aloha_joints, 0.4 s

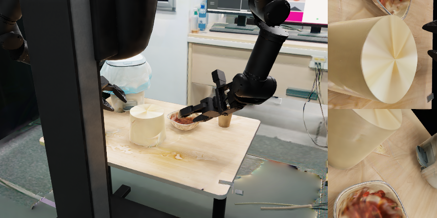R joints -66 -45 146 -80 -87 -32 24, 293 -137 100, 14 79 -59, 78 -45 -43, 79. L joints 11 36 -18 -82 -4 -18 -62, 248 139 114, 0 -81 -58, -100 0 0, 92. Camera -789 -568 680, 82 40 -42, 44 -90 0
[0.191, 0.636, -0.306, -1.436, -0.078, -0.320, -1.074, 1.00, -1.150, -0.781, 2.543, -1.395, -1.514, -0.554, 0.417, 0.86]

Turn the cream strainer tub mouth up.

[0.191, 0.636, -0.306, -1.436, -0.078, -0.320, -1.074, 1.00, -1.126, -0.778, 2.542, -1.353, -1.295, -0.648, 0.361, 0.89]
